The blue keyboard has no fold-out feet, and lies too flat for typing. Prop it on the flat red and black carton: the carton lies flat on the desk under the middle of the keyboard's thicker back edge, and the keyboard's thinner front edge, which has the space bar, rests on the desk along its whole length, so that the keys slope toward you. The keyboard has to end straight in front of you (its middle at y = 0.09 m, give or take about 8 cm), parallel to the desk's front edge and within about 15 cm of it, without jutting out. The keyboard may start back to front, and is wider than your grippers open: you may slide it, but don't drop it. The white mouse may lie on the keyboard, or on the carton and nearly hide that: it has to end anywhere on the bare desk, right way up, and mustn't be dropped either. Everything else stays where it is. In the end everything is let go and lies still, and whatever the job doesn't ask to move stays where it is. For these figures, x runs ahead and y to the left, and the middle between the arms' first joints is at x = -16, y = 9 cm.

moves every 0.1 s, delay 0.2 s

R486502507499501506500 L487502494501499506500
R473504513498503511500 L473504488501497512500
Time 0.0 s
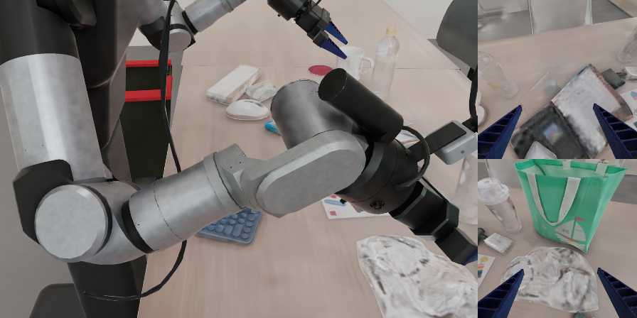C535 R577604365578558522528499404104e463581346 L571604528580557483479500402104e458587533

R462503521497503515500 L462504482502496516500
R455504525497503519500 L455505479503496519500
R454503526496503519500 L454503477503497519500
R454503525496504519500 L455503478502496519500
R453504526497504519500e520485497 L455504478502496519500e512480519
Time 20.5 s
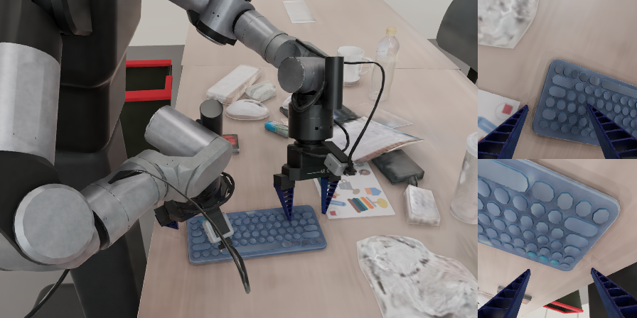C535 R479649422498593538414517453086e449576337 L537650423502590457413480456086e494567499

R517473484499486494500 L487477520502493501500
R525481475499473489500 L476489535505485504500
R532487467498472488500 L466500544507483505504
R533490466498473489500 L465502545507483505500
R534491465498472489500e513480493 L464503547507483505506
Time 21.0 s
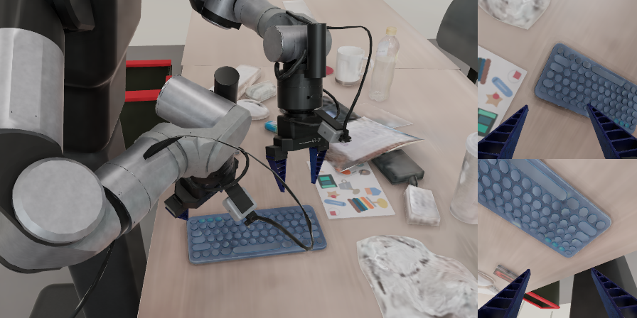C535 R487637412497593536437526427086e457567331 L529640436506593464425481437087e493564514

R534490465498472489500e510483495 L466503548507482505500
R533490465498473489500 L465503547506483505500e477506535
R533489465498473489500 L465503547506483505500e474506534
R526492473499480492500 L465502546506482505505
R519494481499487494500 L467502547507481505505
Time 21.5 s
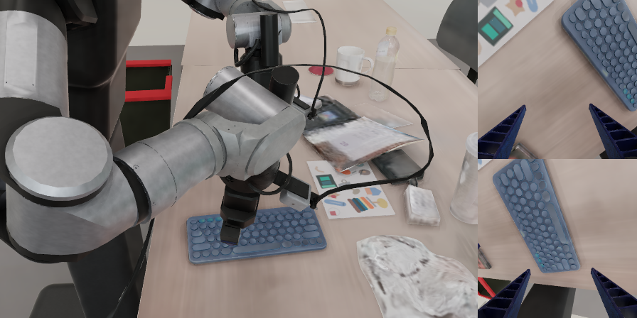C535 R504632394498595532492532405086e463557328 L511642462507597479453485413092e483564534

R508497490499493497500 L467502547507481505505
R503498497 L467502548506482505500
L466502548506482505505
L466502548507481505500
L473508537506486504500e473497517
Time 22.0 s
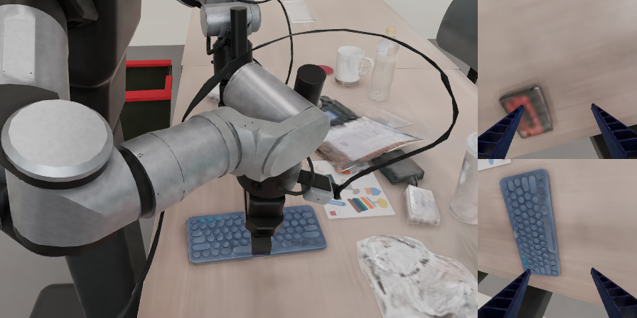C535 R508630390499595531505531405086e464554327 L494643488503600493488494401100e471561549

L481514527504490503500e477503511
L489516514502494502500
L497515505
L498509500
L498503501
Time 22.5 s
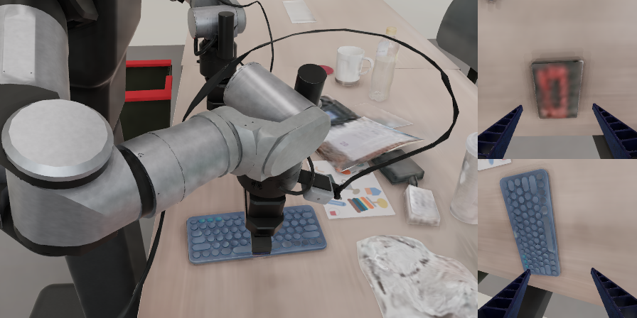C535 R508630390499595531505531405086e464554327 L487649499500600500504500400102e461560555

hold
hold
L499505501
L500508501500502500500
L499509500
L500510500
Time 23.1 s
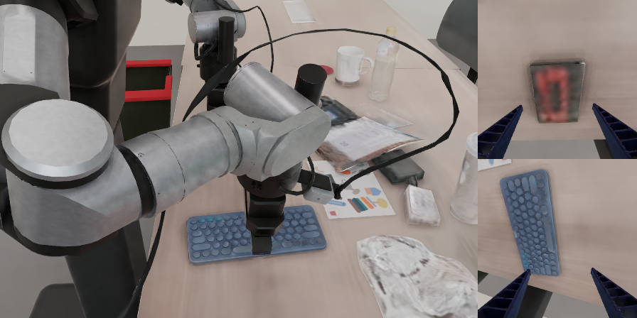C535 R508630390499595531505531405086e464554327 L487651499500600500503500400102e461562554

L499510500
L499509500
L498506500
L499505500
L499507500
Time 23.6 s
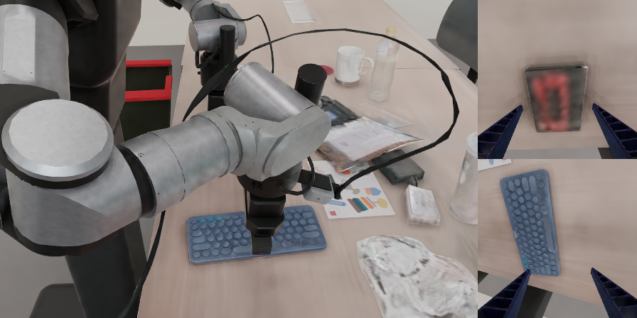C535 R508630390499595531505531405086e464554327 L487655499500600500503500400102e461564553

L499506500
L498505501
L499505500
L499504500500500500461
L499501500500500500461
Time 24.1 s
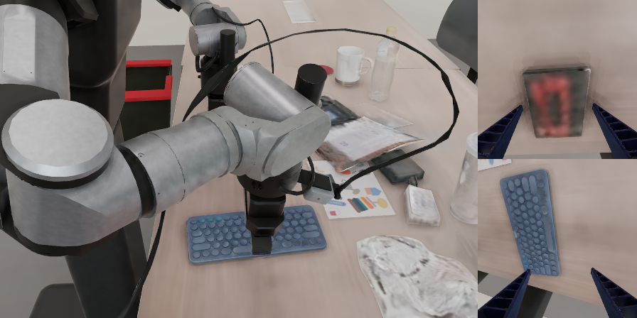C535 R508630390499595531505531405086e464554327 L487658499500600500503500400102e460565553

L499500500500500500475
L499500500500500500486
L499500500500500500486
L499500500500500501486
hold
hold
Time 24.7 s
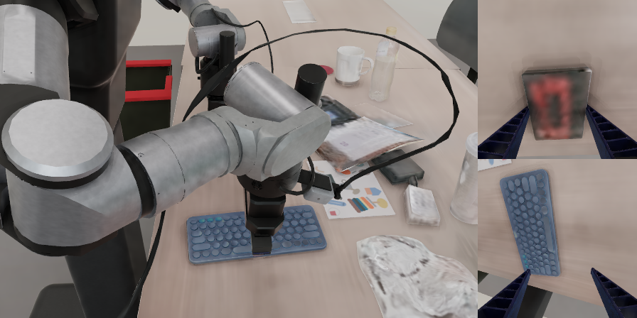C535 R508630390499595531505531405086e464554327 L486658499500600500503500400078e460565553

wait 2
L500491500
L500481500
L506480491499492499490
L508483483499485499490
L511490473500478499490
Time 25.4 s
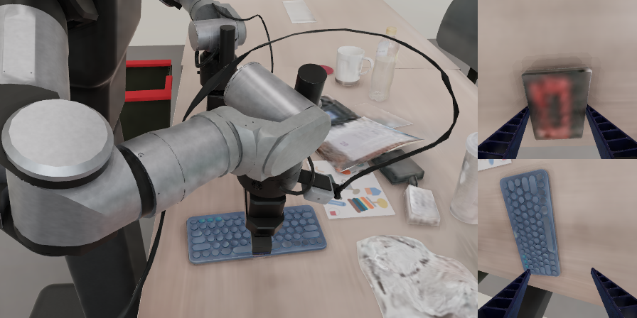C535 R508630390499595531505531405086e464554327 L487653499499600500508500400078e462565552

L513497468500473499490
L514499466499472499490
L514499468500471500490
L515499468500471500490
L515499468500471499490
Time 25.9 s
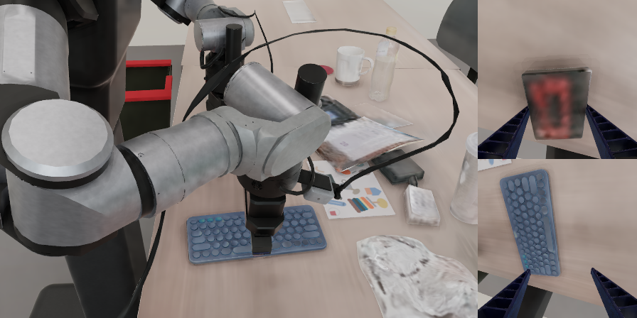C535 R508630390499595531505531405086e464554327 L492650483499600500555501417078e467574542

L514499468500471499490
L513499467499471500490
L514499468500471500490e515506473
L514500468500471499490e517502473
L514500468500472499490
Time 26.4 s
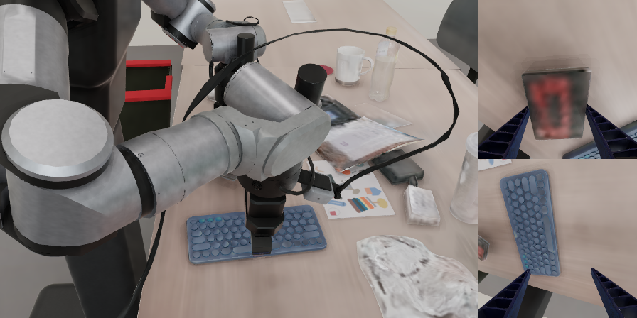C535 R508630390499595531505531405086e464554327 L499650466499600500592501460078e471583526

L512500468500471500490
L510506476500479500490
L508514483500486500490e507499486
L504516493500492500490e507495497
L501514499
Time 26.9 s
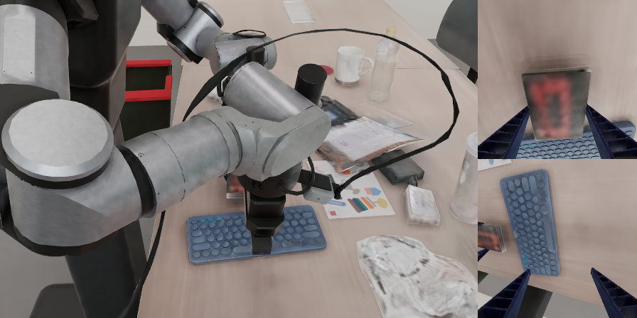C535 R508630390499595531505531405086e464554327 L504653452500600500600500504078e476585514

L500510501
L500506501
L500503500
Le503497502
L499501499500501500517e504497502
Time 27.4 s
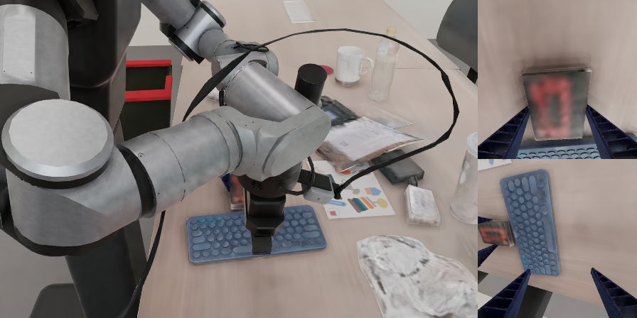C535 R508630390499595531505531405086e464554327 L505657451500600500600500505078e477585513

L501500500500501500517
L501499500500500500511
L501499500
hold
hold
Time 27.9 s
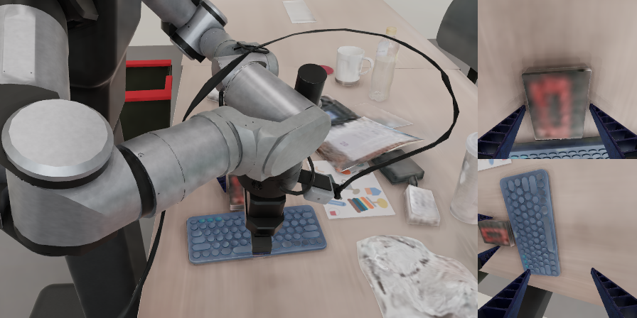C535 R508630390499595531505531405086e466555329 L505657451500600500600500504093e478583513

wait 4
R507503510501493497500 L500489500
R515505521502485494500 L500477500
R521508531503479492500 L500468497
R525509535503475490500 L498465494
R525509537503474490500 L487474476493508498500e512488502
R526510537503474490500 L476485459487515496500e506493503
R526510537504474490500 L468494455487518496496
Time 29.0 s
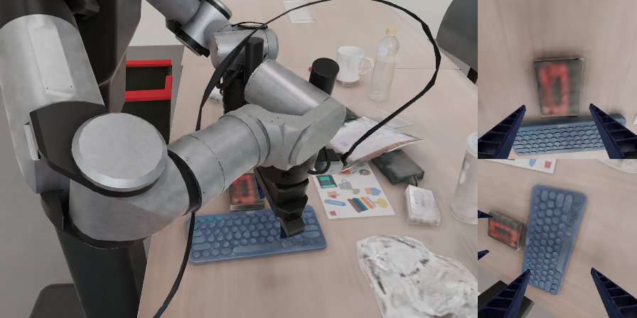C535 R519634406501593536547532418086e476562338 L502643447501600496600499500093e481581513

R527510537504475490500 L465497450486519496500
R527510536503475490500 L462498449486519496495
R526510536503475489500 L463498449486519496500
R521515527502481492500 L470505459489515497500
R515519519501487495500 L476512470492511498500
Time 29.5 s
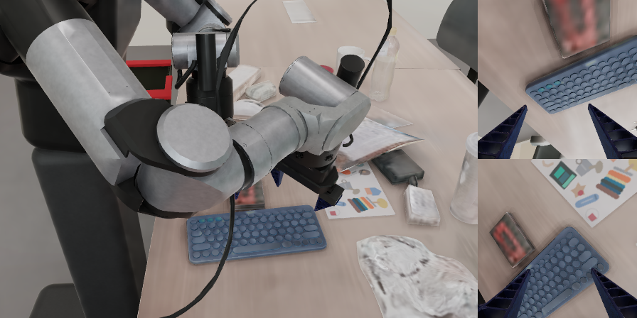C535 R533639426499590543586523454086e487567353 L485641420504595469594486468088e480583510

R508518508500494497500 L487516486496505500500
R502516501 L496517497
R500510498 L500511501
R499504499 L499504501
hold
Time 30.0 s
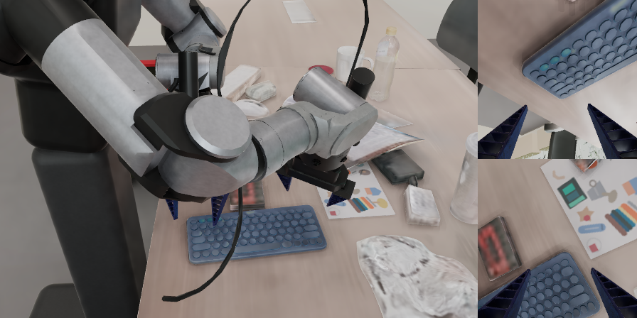C535 R537646431498590544592519465086e491570362 L480647413502592462590482461088e476586507

hold
R499510503 L500510501
R499518505500499500500 L500518501500498500500
R496520502 L500520502
R497518499 L500517501
R497512499 L501512500
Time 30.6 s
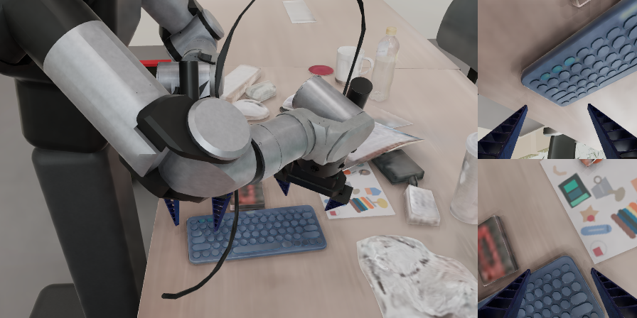C535 R537651432498590544592519466086e490571364 L480652413502592462591482462088e475587507

R498507499 L501507501
R498504499 L501504500
R497503499 L501503501
R494502499 L504502501
R492501499 L507501501
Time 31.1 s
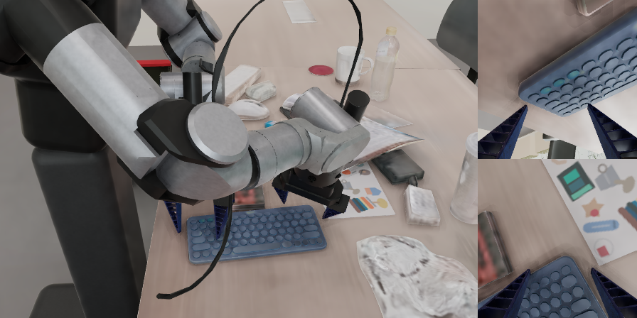C535 R535655432498590544592519466086e489573364 L481655413503592462591482462088e474588507

R490501498 L511500502
R489500498 L512500502
R491501498 L510500502e508494500
R491501499 L510500501e508494500
R489501499 L513499502
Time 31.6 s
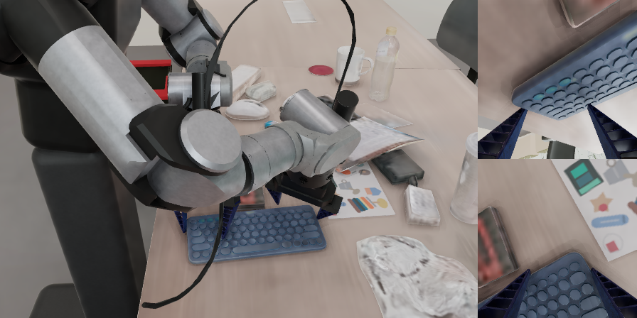C535 R532655431499590544592518465086e487574361 L483656413501592462591483462088e475587508

R487500499 L515498502
R486499499 L517495503
R485498499500499503500 L519493503501499497500
R485497500500499503500 L519490503501499496500
R485496500500499504500 L518489501500499496500
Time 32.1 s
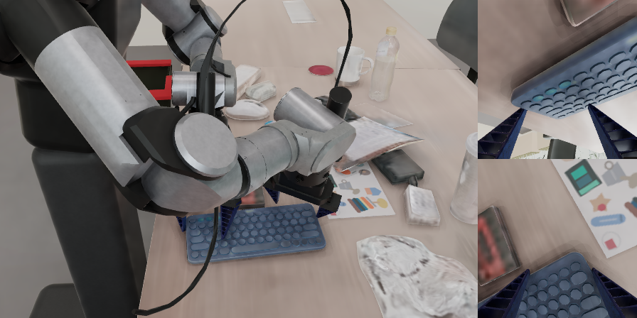C535 R532653431502590544592516465088e486573359 L483655414498593462591486461089e477585508

R485494499499499504500 L517486501499498497500
R486491499499499504500 L518484502500498496500
R486495501500498504500 L519489501500498496500
R486501501500499505500 L518495500500499496500
R485503501500499505500 L517497501500499496500
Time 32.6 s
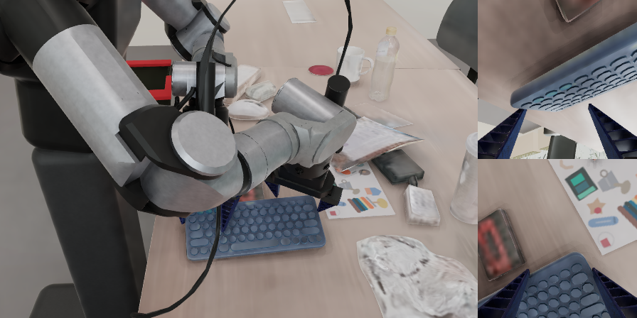C535 R532648430502590544592515465089e486572357 L483650414498593462591486460090e479584508

R485504501500499504500 L517497502500498496500
R485504501500499504500 L517498502500498496500
R485504501499499504500 L517498502500498496500
R486504501499499504500 L518499502500498496500
R485504501500498504500 L518499502500498496500
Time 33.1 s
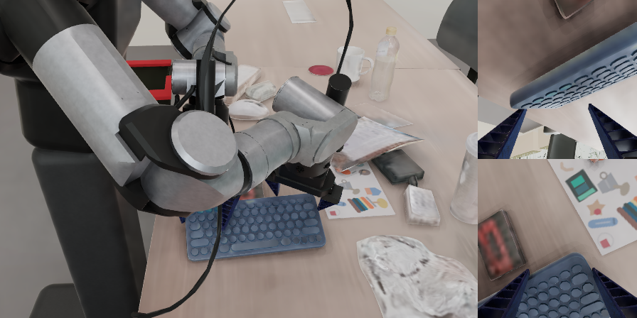C535 R532648430502590544592516464089e486571357 L483650413498593462591486460090e479584508

R485504501500498504500 L517499503500498496500
R485502498500501504500 L516496506501502496500
R485499495500504505500 L514494510501505496500
R485501493500506504500 L513494515500509496500
R484503492500507504500 L512496519499512496500
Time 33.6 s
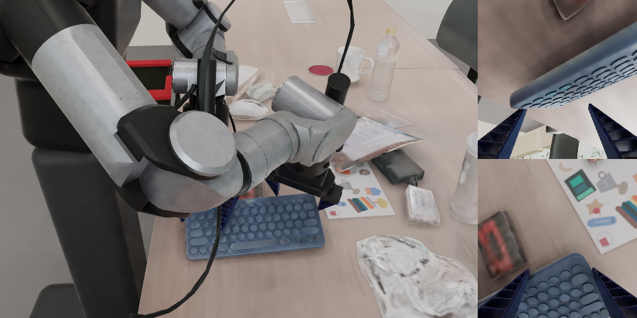C535 R532647429503590544591516462089e485571356 L483649415496593463588486456090e480583510

R483504493500508504500 L513497520499512496500
R482503495500508504500 L513497521500513496500
R480503496500508504500 L513497521500513496500
R480504496500509504507 L514498522500513496500
R478504498500508504500 L514498522499513496500
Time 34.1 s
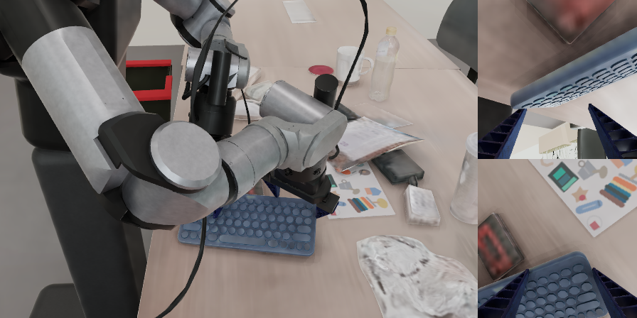C535 R531647424510590543582516446089e481572350 L480649426486592464574485434090e482578517

R477503499500508504500 L515498522499513496500e501491513
R476502500501509504500 L516498522500513496500e501492511
R476502501501509504500 L516497521499512497500
R476500506502509504500 L515496519498513497500
R476499507502509503500 L516496518498513497500
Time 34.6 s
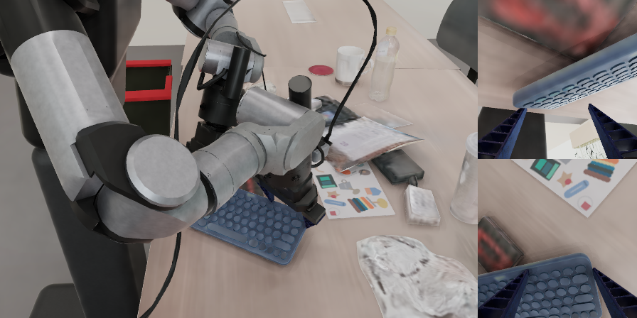C535 R526648420517591538569517430090e475573346 L480649439477592469552485416090e483573524

R475499509502510503500 L516496517498513497500
R475499510503510503500 L516496517498513497500
R474498513504510503500 L515496517499513496500
R474497514505510502500 L515497516500513496500
R473497517506510500500 L513497515500514495500
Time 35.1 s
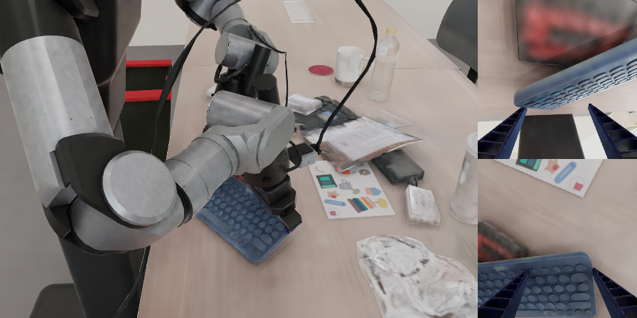C535 R518648419524591534551518416090e467576344 L483649452471593477527485405090e485569528

R472497518506511499500e471517503 L513497515500514494500
R470497520506511499500e469519507 L511497514500515494500
R471496520506511499500 L511497513499515494500
R470496522506511499500 L511497512499515494500
R469496524506511499500 L510497512499515494500
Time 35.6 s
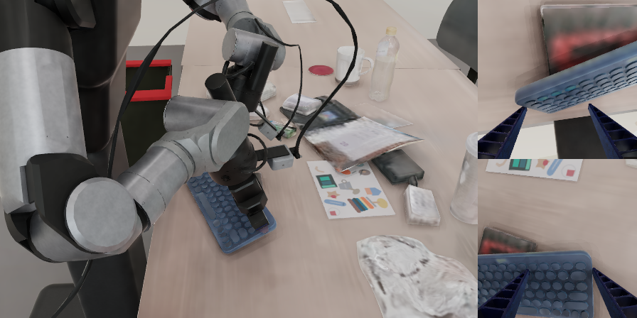C535 R509648421536588530531519407089e454583346 L487649464473595488499487401089e486564530

R471496524506510499500 L509497509498514494500e498498505
R473496524506509499500 L508497507498513495500e497499505
R479496522505507499500 L505496501497510496500
R482496521505505500500 L504497498497507497500
R489499517504502500500 L502500493497504498500
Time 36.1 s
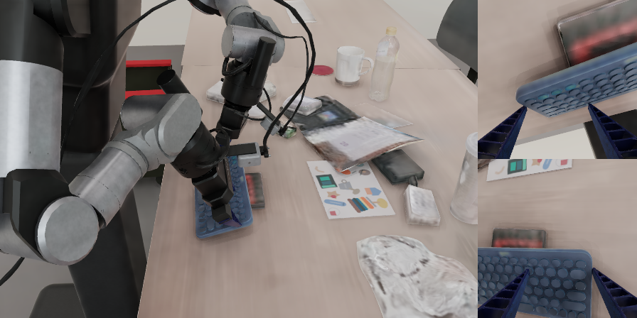C535 R499648426546585524512521403089e441589351 L491650474479598495475490404089e486562533

R493502515504499500500 L502503490497501499500
R496502510504498500500 L501503491496501500500
R495501507504498501500 L500503494496501500500
R496500505504499501500 L500502496497500500500
R498500502503499500500 L500502498
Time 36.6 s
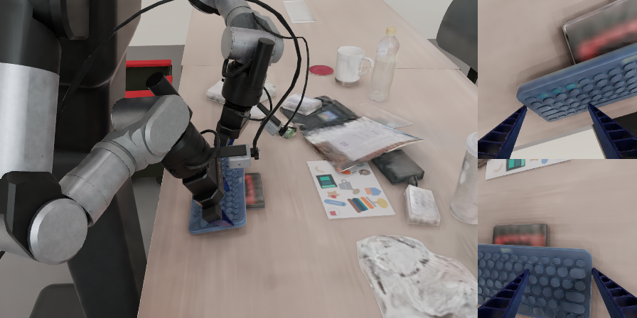C535 R497650428547585525510522403089e437590353 L491651475479598495471489405089e485562534

R498500499 L499502501
R498500496 L499501504
R498500495 L499501504
R500499494 L499500505
R500498494 L499499506
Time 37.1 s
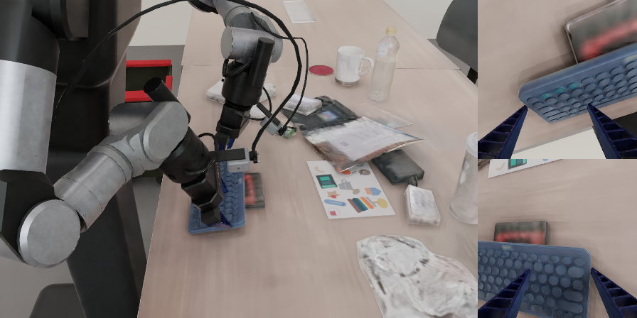C535 R496651426547584527511525404086e436589350 L491652476480598493471488405088e484562536

R500498493 L499498507
R500499495e495498498 L499499504
R500499498e495500501
hold
hold
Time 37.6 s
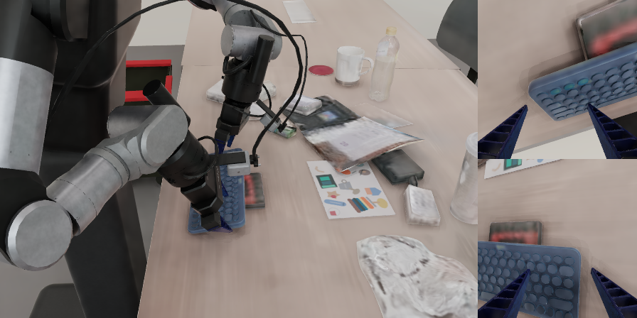C535 R497650424547584527511525404086e435587348 L491652479480598493471488405088e483560538

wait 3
R500488499 L500489501
R500476497 L500478502
R506467492500499508500 L507467506497495497500
R510463488501497516500 L511462510494490495500
R523459482501496520500 L518461515490482492500
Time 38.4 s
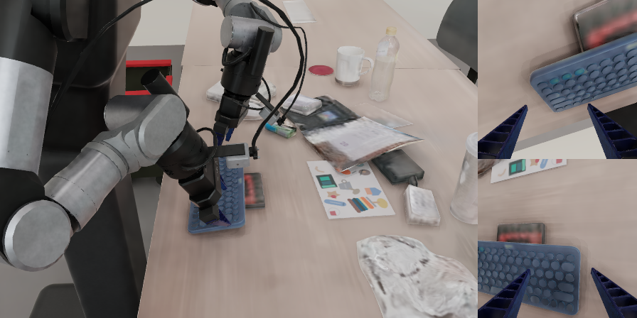C535 R494643423539588528509527404086e441585347 L491644480480598491474486404088e480555543

R526462479500496527500 L521461518487476490500
R525469480499497524500e564474499 L517471517490481492500
R522474484500498518500e550471497 L510480511493487495500
R514488490499500507500 L504490504496493498500
R506498496 L501498501e495502502
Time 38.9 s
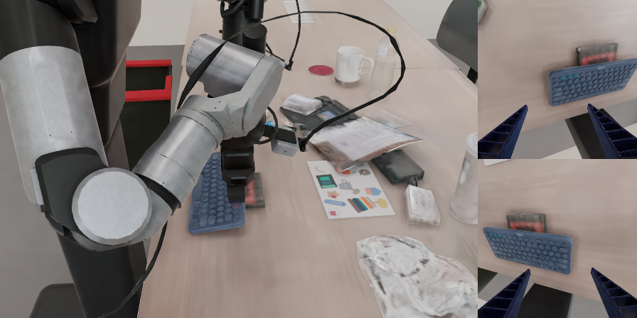C535 R502626416499595532505532405086e466579346 L500627488500595470503470405088e468542558

Le498505500
hold
hold
hold
hold
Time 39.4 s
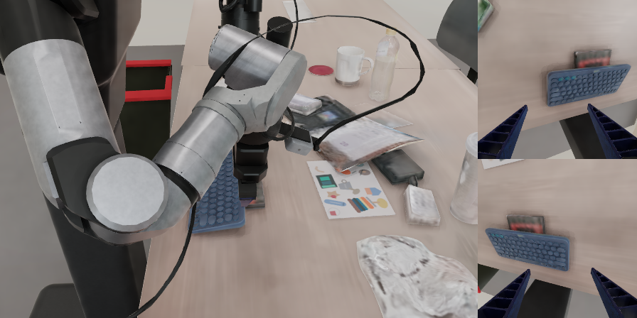C535 R504625415499595531505531405086e471575345 L500626488501595469505469405088e465540560

hold
hold
hold
hold
hold
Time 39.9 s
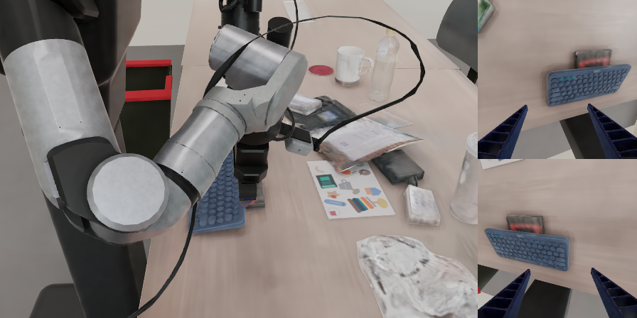C535 R504626415499595531505531405086e471575345 L500626488501595469504469405088e465540560

hold
hold
hold
hold
hold
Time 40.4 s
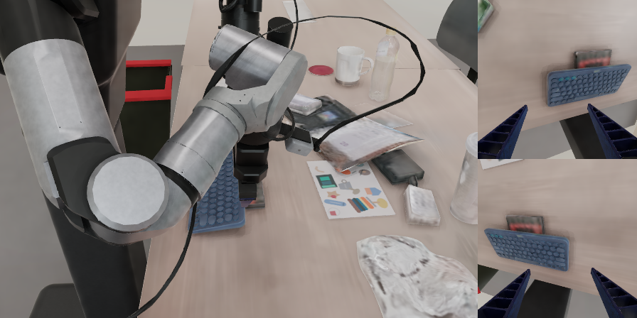C535 R504626415499595531504531405086e471575345 L500626488501595469504469405088e465540560

done
